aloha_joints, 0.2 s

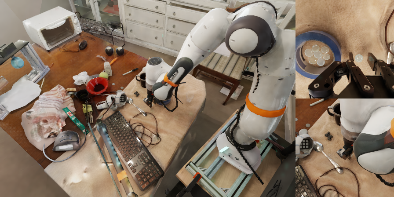R joints 5 19 9 -139 -8 158 20, 471 137 36, -1 1 -100, -1 100 1, 33. Camera 37 560 888, 45 -40 -80, -66 -75 0
[0.089, 0.335, 0.164, -2.421, -0.132, 2.753, 0.351, 0.39]

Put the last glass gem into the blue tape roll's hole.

[0.118, 0.396, 0.133, -2.376, -0.167, 2.770, 0.390, 0.40]
